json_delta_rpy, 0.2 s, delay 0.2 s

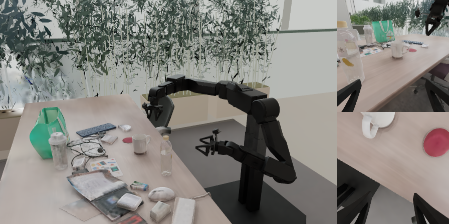R 625 -269 169, 15 9 -98, 49 -87 0, 61. L 479 122 135, 77 -64 0, -64 -77 1, 99. Base. Camera 1199 1489 887, -34 -88 -34, -93 36 0

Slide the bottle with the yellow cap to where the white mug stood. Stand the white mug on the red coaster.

{"base": {"forward": 9.2, "left": 4.4, "turn_left": 0.0}}
